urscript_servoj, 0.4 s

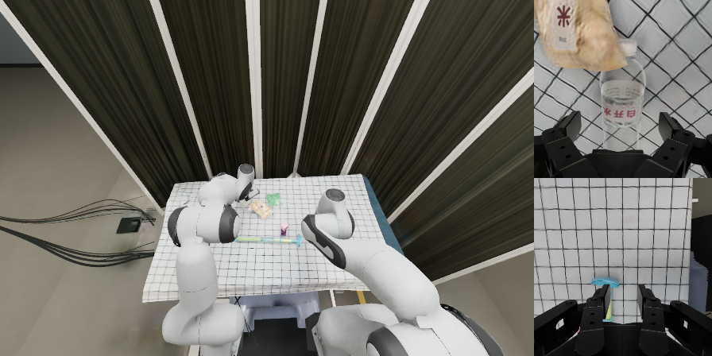R joints 5 -26 4 -156 3 130 52, 365 -192 221, 0 1 -100, -100 2 0, 31. L joints 1 31 -8 -109 22 146 73, 663 195 91, 16 13 -98, -63 77 0, 82. Camera -53 49 1141, 64 0 -77, 1 -100 0
servoj([0.0793, -0.4611, 0.0727, -2.7267, 0.0520, 2.2692, 0.9148]) # right
rq_move(162) # right
servoj([0.0154, 0.5388, -0.1314, -1.8969, 0.3806, 2.5463, 1.2766]) # left
rq_move(9) # left

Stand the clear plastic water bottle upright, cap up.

servoj([0.0153, 0.5740, -0.1236, -1.8832, 0.3912, 2.5672, 1.2716]) # left
